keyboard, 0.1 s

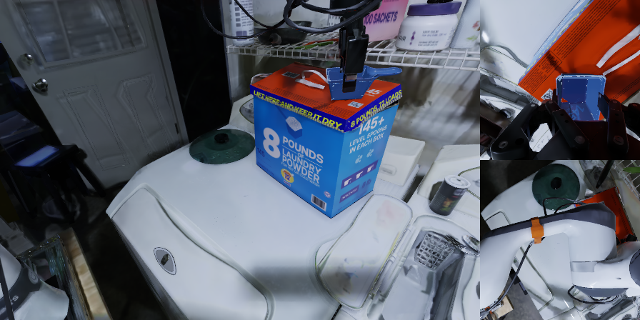R 193 142 456, 11 99 11, 22 -13 97, 59. Camera 436, -4 56 83, 100 8 0

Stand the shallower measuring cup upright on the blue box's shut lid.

> a1 z30
